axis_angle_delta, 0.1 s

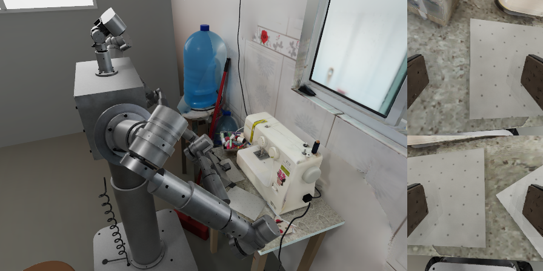R 360 -99 40, 64 14 -75, 0 -98 -17, 78. L 363 63 38, 64 -14 -75, -1 -98 17, 78. Camera -45 -804 821, 31 77 -56, 93 -38 0

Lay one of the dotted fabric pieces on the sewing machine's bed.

right position: 0.0 -0.3 -0.2; rotation: 0.03 0.70 0.71 0.6; gripper: 3.9
left position: -0.4 -0.1 0.0; rotation: 0.08 -0.03 1.00 1.0; gripper: 4.0
